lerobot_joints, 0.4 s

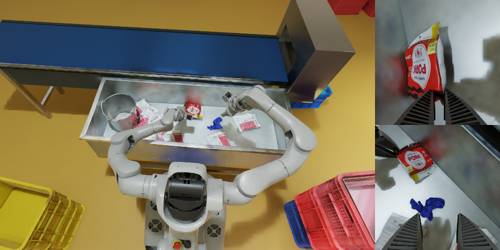R joints 52 -63 -92 -112 91 -74 -6, 582 -212 232, 42 14 -90, 70 -68 22, 65. L joints -3 38 73 -104 28 46 -51, 666 63 58, 59 -17 -79, -77 19 -61, 17. Camera -193 -10 1285, 53 3 -85, 8 -100 1
{"right_j1.pos": 52.3, "right_j2.pos": -63.5, "right_j3.pos": -91.7, "right_j4.pos": -111.8, "right_j5.pos": 91.2, "right_j6.pos": -73.7, "right_j7.pos": -6.0, "right_grip.pos": 54, "left_j1.pos": -2.7, "left_j2.pos": 37.9, "left_j3.pos": 72.9, "left_j4.pos": -103.5, "left_j5.pos": 28.1, "left_j6.pos": 46.2, "left_j7.pos": -50.6, "left_grip.pos": 14}

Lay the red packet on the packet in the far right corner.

{"right_j1.pos": 52.3, "right_j2.pos": -63.5, "right_j3.pos": -91.7, "right_j4.pos": -111.8, "right_j5.pos": 91.2, "right_j6.pos": -73.7, "right_j7.pos": -6.0, "right_grip.pos": 55, "left_j1.pos": -5.7, "left_j2.pos": 39.9, "left_j3.pos": 71.7, "left_j4.pos": -106.6, "left_j5.pos": 28.5, "left_j6.pos": 47.2, "left_j7.pos": -53.6, "left_grip.pos": 0}
